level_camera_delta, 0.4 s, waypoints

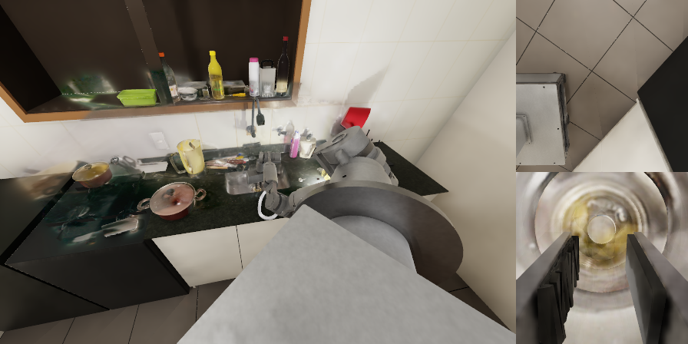R 2 886 858, -5 98 17, 95 0 32, 23. L -715 568 -130, -2 100 -1, -72 0 69, 96. Base. Head -47 41. Camera 799, 0 66 75, 100 0 0

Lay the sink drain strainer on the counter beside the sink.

R495535508496500499499 L500500500 E501500
